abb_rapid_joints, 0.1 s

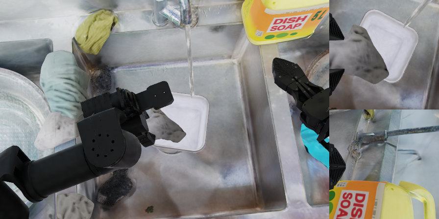R joints 24 -26 -27 -133 -29 35 29, 478 -304 396, 86 42 -29, 43 -90 0, 0. L joints -49 23 -69 -111 -41 89 -92, 395 12 252, 6 -21 -98, -98 -21 -2, 46. Camera 155 -10 1229, 28 -3 -96, -10 -100 0
T_ROB_R: MoveAbsJ [23.5,-25.6,-26.8,-133.2,-29.5,35.3,28.9], vmax, fine, tool0;
T_ROB_R: g_MoveTo 0.0;
T_ROB_L: MoveAbsJ [-48.6,23.2,-69.5,-111.3,-41.4,89.3,-92.1], vmax, fine, tool0;
T_ROB_L: g_MoveTo 46.2;

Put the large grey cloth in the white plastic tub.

T_ROB_R: MoveAbsJ [24.5,-25.2,-28.1,-134.0,-30.0,36.0,28.9], vmax, fine, tool0;
T_ROB_L: MoveAbsJ [-44.5,12.5,-64.5,-97.7,-40.4,85.4,-83.6], vmax, fine, tool0;
T_ROB_L: g_MoveTo 2.6;
